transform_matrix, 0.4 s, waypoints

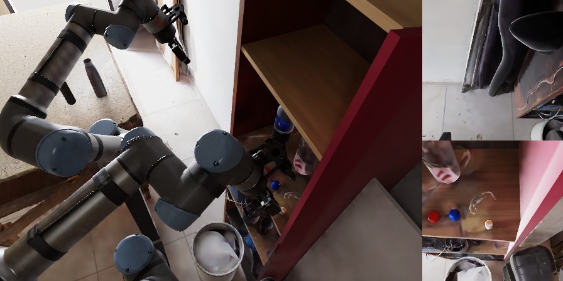R 378 -306 513, 47 1 -88, 1 -100 -1, 87. L 373 304 514, 47 0 -88, -1 -100 0, 88. Camera 113 -574 1194, 23 56 -80, 92 -39 0
right matrix: 0.882 0.010 0.471 0.378 0.005 -1.000 0.012 -0.306 0.471 -0.008 -0.882 0.513; gripper: 0.087
left matrix: 0.882 -0.007 0.471 0.373 -0.008 -1.000 0.000 0.304 0.471 -0.004 -0.882 0.514; gripper: 0.088

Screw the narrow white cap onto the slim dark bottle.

right matrix: 0.894 0.303 0.330 0.397 0.311 -0.950 0.030 -0.245 0.322 0.075 -0.944 0.398
